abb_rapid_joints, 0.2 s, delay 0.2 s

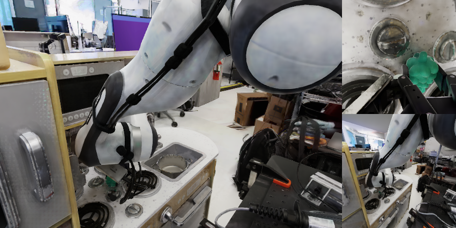R joints 28 78 -23 -75 56 164 48, 745 78 20, 34 0 -94, 90 29 32, 41. Camera 231 396 492, 60 -71 -36, -75 -66 4
MoveAbsJ [28.1,78.1,-23.2,-75.4,55.6,163.8,48.0], vmax, fine, tool0;
g_MoveTo 40.8;

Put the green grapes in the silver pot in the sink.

MoveAbsJ [29.1,73.7,-22.9,-80.7,56.3,164.5,46.4], vmax, fine, tool0;
g_MoveTo 0.5;
